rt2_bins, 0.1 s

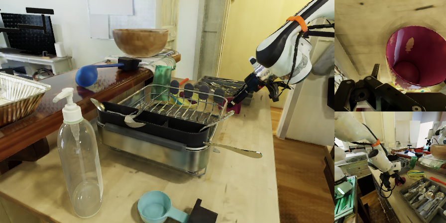R 489 -253 38, 58 -1 -82, 3 100 1, 84. Camera 408 601 389, 36 -82 -44, -91 -42 3

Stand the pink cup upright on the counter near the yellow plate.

0 128 128 128 128 128 128 13
